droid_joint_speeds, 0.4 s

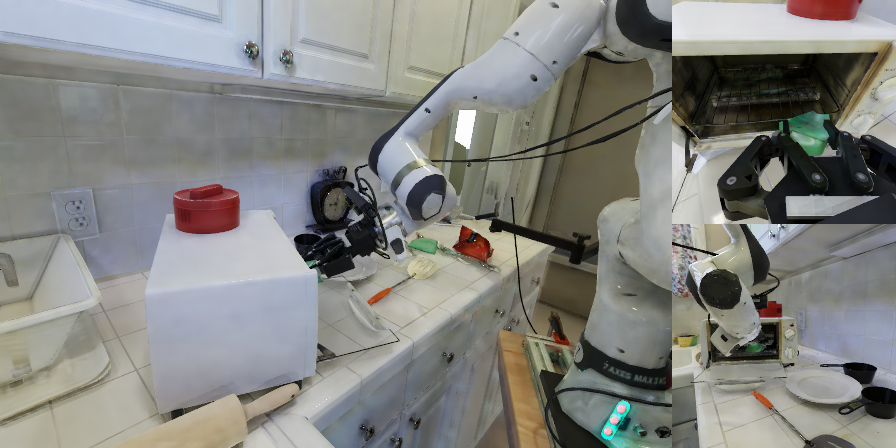R joints 2 2 -6 -143 121 142 32, 577 45 112, 74 49 -46, 56 -83 2, 50. Camera 315 636 417, 30 -90 -30, -94 -34 6

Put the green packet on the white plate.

[-0.10, -0.06, -0.11, -0.01, -0.29, -0.08, 0.14, 0.89]
